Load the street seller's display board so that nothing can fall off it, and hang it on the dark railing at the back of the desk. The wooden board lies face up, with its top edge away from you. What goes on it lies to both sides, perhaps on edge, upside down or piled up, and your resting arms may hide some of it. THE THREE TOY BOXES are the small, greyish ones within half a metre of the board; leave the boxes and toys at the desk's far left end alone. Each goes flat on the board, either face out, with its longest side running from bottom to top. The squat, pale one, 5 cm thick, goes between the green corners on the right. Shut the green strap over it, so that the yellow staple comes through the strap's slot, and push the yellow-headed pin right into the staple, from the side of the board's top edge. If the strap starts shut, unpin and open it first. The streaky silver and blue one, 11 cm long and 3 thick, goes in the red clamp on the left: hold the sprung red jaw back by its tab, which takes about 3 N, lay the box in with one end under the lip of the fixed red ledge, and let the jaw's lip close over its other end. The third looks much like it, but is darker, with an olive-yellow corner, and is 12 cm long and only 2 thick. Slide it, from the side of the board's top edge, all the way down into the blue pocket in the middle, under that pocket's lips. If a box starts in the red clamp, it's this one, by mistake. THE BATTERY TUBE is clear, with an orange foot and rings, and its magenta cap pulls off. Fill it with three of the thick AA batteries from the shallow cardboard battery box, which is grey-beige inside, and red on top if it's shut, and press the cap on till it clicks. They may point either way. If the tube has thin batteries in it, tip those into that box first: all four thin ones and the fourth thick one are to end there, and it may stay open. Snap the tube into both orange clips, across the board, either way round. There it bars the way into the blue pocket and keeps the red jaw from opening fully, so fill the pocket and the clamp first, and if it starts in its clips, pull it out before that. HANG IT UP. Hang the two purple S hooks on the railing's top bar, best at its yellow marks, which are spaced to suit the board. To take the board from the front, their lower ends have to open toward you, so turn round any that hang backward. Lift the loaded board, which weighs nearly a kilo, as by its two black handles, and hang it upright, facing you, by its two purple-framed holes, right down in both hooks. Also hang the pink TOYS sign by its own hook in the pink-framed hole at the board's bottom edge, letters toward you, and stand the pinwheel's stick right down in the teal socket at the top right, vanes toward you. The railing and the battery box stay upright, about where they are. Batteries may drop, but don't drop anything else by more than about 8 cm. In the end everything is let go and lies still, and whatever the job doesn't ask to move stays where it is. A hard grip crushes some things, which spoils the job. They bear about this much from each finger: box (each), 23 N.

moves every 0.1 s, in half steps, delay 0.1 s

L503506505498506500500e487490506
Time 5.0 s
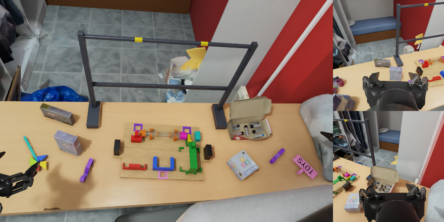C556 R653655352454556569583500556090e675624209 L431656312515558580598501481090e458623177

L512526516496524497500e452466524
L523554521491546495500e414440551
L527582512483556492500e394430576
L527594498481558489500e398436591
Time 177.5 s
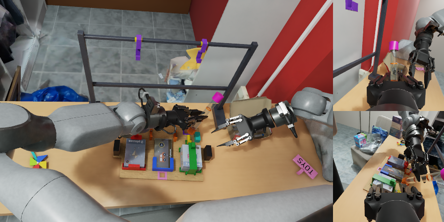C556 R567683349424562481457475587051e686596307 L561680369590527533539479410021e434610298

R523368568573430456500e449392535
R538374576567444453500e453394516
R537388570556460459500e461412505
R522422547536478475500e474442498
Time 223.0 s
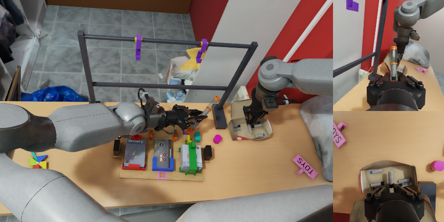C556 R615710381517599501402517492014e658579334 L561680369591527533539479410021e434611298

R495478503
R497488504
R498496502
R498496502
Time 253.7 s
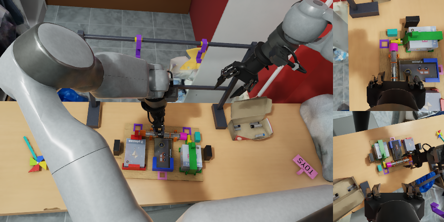C556 R567656376467594498408468523066e668577325 L525708364525597500499501400060e460578317

hold
hold
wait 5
L490496499499500496500e483502490
L458484494496502487500e444512466
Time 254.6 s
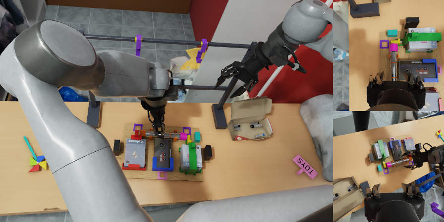C556 R567656376467594498408468523066e668577325 L525708364525597499499499400065e459577316

L415474488495500479500e401526432
L384470478495498475500e380536403
L372476460495500477500e386542391
L383484453494502483500e411540399
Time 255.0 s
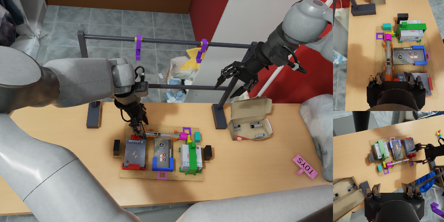C556 R567656376467594498408468523066e668577325 L506703359539592494497495400065e442581303

L422492467497502492500e447528432
L471496492e480512471
L498496502
hold
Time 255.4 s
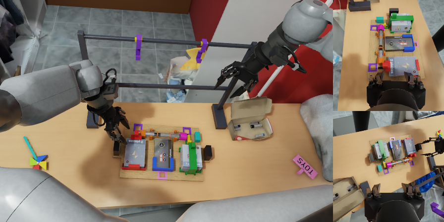C556 R567656376467594498408468523066e668577325 L493702353544590492495494400065e430588289

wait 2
L488506496503498492500e483520477
L458518480507494481500e455554431
L422534463508488475500e442576393
L424530465507488481500e457560405
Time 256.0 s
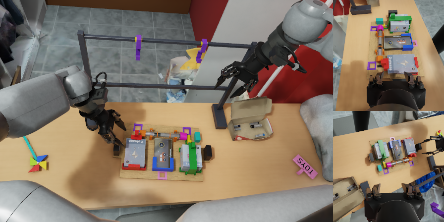C556 R567656376467594498408468523066e668577325 L485705349554584497497498400065e426593281

L464514485503492492500e484524455
L496498501
L503496505
L501498504
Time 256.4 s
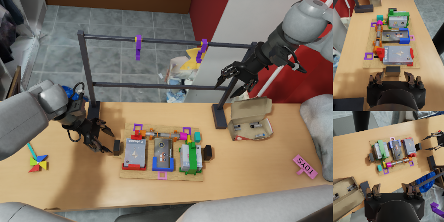C556 R567656376467594498408468523066e668578325 L480707347557582500501500400065e422599272

L501498504
L501498504
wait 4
R499512492495502503500e504506499
R494542471482508514500e513518496
R492584440462518525500e526536489
R496614417445532531500e536552485
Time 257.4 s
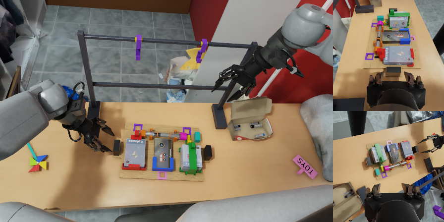C556 R565660372459591492412463529066e670580324 L480707347557582500501500400065e422599272

R499624407434544537500e544564476
R504624412430556539500e547566466
R516622426430568537500e548566458
R531618440435574529500e547560452
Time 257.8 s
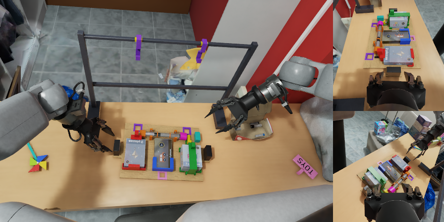C556 R562684355425562477448466578066e679592318 L480707347557582500501500400065e422599272

R547614452438574522500e541552451
R556604463448566513500e535542454
R555590471461552507500e525530463
R538558477477532503500e515518476
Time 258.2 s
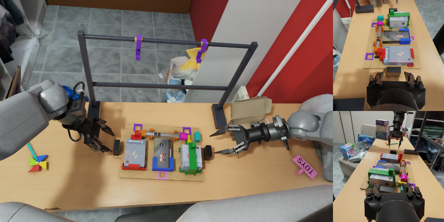C556 R571704350412547497494495600066e685600311 L480707347557582500501500400065e422599272

R518526484490512501500e508506487
R505504493
hold
hold
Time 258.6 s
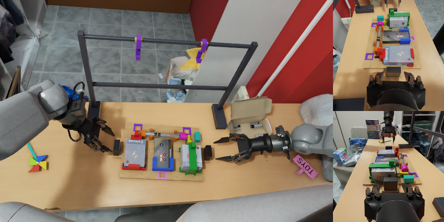C556 R574708348411547499499500600066e686602309 L480707347557582500501500400065e422599273

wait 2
R494502499 L504506501
R488506500 L508512499
R486506498 L511516495
R488506498 L509516495
R488504498 L509514495
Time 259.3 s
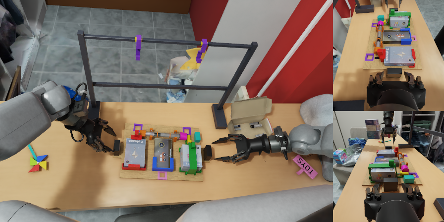C556 R572708348411546500499500600066e685602310 L482708348557582501501500400065e422600274

R488504498 L507514495
R488504498 L505514495
R492502499 L503510496
R492502499e503508496 L503510496
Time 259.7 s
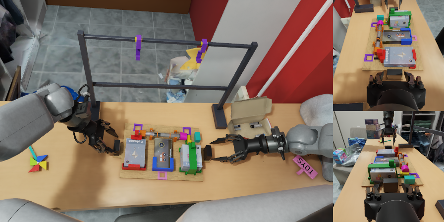C556 R570709348411546500499500600066e684603312 L484710348557582501501500400065e422600275

R492504499e503510496 L503512496
R494504499 L503512496
R494506499 L503512496
R494504501 L503512496
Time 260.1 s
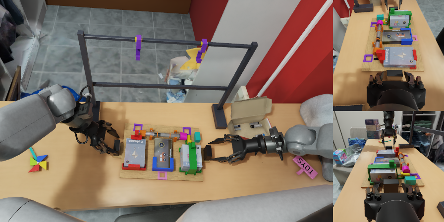C556 R569710348411546500499500600066e684604312 L485711348557582501501500400065e423600276

R494504499 L501512494
R492504501 L499508496
R490504499 L499506496
R490504499 L499504496
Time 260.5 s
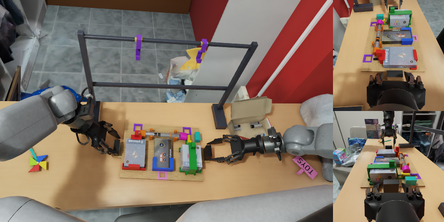C556 R568710348411546500499500600066e683604314 L485712348557582501501500400065e423601276

R490504499 L497504495
R492504499 L497504495
R496502499500500500464 L499504496500500500465
R498500502500500500464 L498502498500500500465
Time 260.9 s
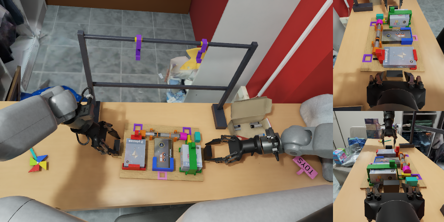C556 R566711348411546499499500600061e683605315 L485713348557582501501500400060e423601276

R498500502500500500475 L498502498500500500476
R498500500500500500485 L498500500500500500484
R498500500500500500485 L498500500500500500484
R498500500500500500485 L500500500500500500484
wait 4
R498488500 L500490500
R498478500 L500478500
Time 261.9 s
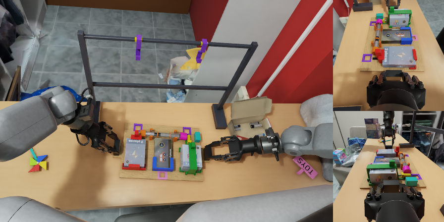C556 R566711348412547499499500600046e683604314 L485713347557582500501500400046e423600276

R500468502 L500468502
R499466506504500501490 L501466506
R499466508506500501490 L501466508506500501490
R501466508510500501490 L501466508510500501490
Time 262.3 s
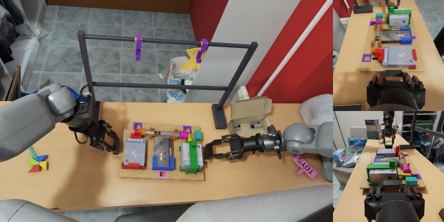C556 R566706348412547500499499600046e685603311 L485707347557582501501500400046e422599273

R499466510512500502490 L501466510512500500490
R499466510514500502490 L501466510514500500490
R498466512514500502490 L501464510514500500490
R498466512514500502490 L501464510514500500490
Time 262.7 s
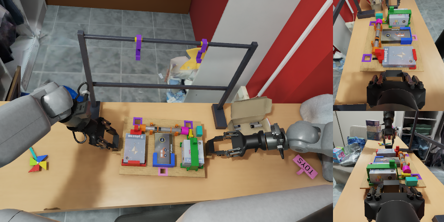C556 R566700349412547503498491600046e688602306 L485702347557582508502508400046e420599266

R500466512514500502490 L500464512516500502490
R500466512514500502490 L500464512516498502490
R498466514514500502490 L500464512514498500490
R498466514514500502490 L500464514514500500490
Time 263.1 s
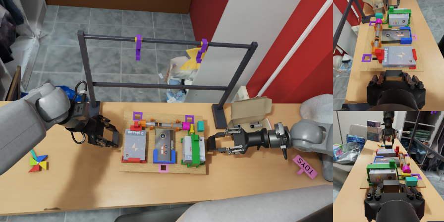C556 R565696350412546506498483599046e690602301 L484697348556581515502516401046e419599260

R500466514516500502490 L500464516516500500490
R500466514516500502490 L500464514516500500490
R498466512514500502490 L498464512514498500490
R498464514514500502490 L498464514516498502490
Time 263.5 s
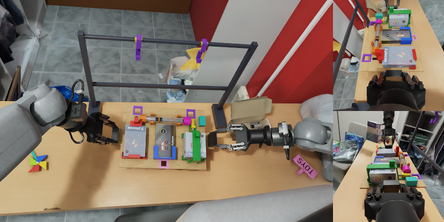C556 R565690351411545510497474597046e692603297 L484692349556580522502525403046e418600253

R498464516516500502490 L500464516516498502490
R500466516516500502490 L500462516516500500490
R498466516514500502490 L500462514514500500490
R498464516514500502490 L498464514514498500490
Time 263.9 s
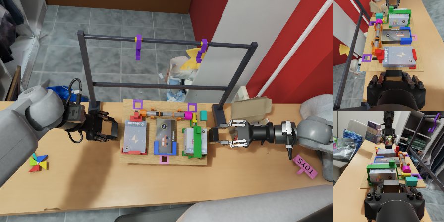C556 R565684354411544513497464593046e694604292 L484685351556577531503535406046e418602246

R500464516516500502490 L500464516516498500490
R500464514516500502490 L500464514516498500490
R498464516514500502490 L498462514516498502490
R498464516514500502490 L498462516516498502490
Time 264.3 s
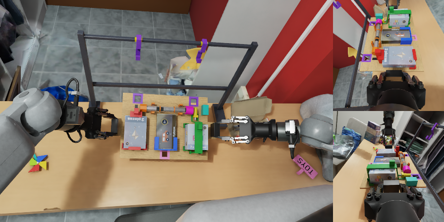C556 R565679355411542517496456590046e695606288 L484680352555574538504543410046e418604241

R500464516516500502490 L500462516516500500490
R500464516516500502490 L500462516516500500490
R498464516514500502490 L498462516514500500490
R498464516514500502490 L498462516514498502490
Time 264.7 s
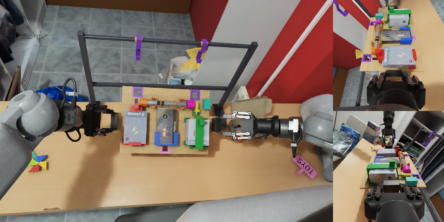C556 R564674358411540520496448585046e696607285 L484675354555571545504551414046e419607236

R498464516514500502490 L500462516516498502490
R500464516514500502490 L500462516516498500490
R498464516514500502490 L500462516514500500490
R498464516514500502490 L500462516514500500490
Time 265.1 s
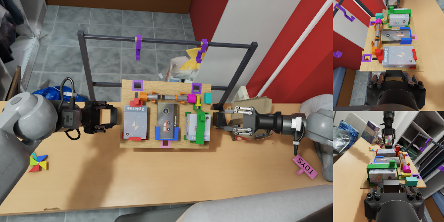C556 R564668360410538522495441581046e696608283 L483670356554567551504558419046e419608232

R500462516516498502490 L499460518516500500490
R500464516514498502490 L500462516516498500490
R498464518514500502490 L498462516514498502490
R498464516514500502490 L498462516514500502490
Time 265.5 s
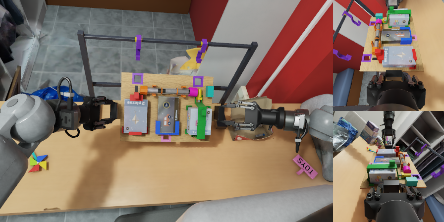C556 R564663362410536525495435576046e696608282 L483664358553563557505565424046e420610230

R500464516514500502490 L499460518516500502490
R500464516514500502490 L500462516514498500490
R498464516514500502490 L498462516514498500490
R498462516514500502490 L498460516516500500490
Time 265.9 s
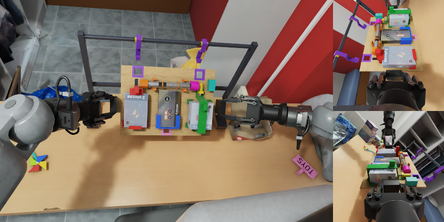C556 R564658365410534527495429570046e696609281 L483659360553558562505570429046e421611228

R498462516514498502490 L500460516516500500490
R500464516514500502490 L500460516514498502490
R500476512510500503490 L500470512510498501490
R499484506 L499482508
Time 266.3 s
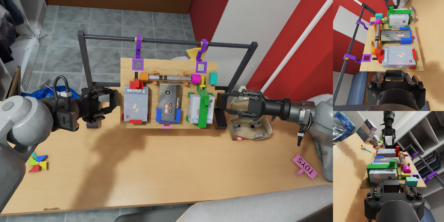C556 R564653367409531529495424565046e696609281 L483654362552554566505575435046e421612226

R500490502 L499488506
R500490502 L499488506
R498490502 L499488506
R498490502 L499488506
R500492502 L499490504
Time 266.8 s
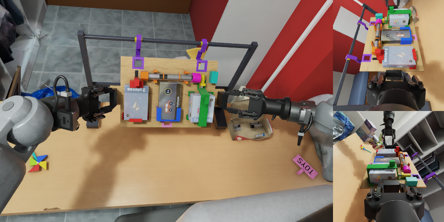C556 R564653367409530529495424564046e696609281 L483654362552554566505576435046e421612226

R500494502 L499492504
R500496500 L500494502
hold
hold
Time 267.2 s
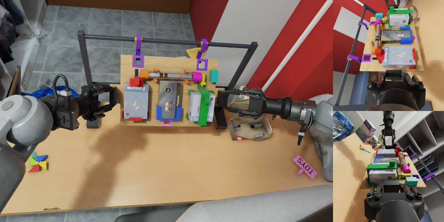C556 R564652367409530529495423564046e696609281 L483653362552553567505576436046e421612226

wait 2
R499502510 L499500508
R498504518 L498502516
R497506520 L499504520
R499510518 L500508516
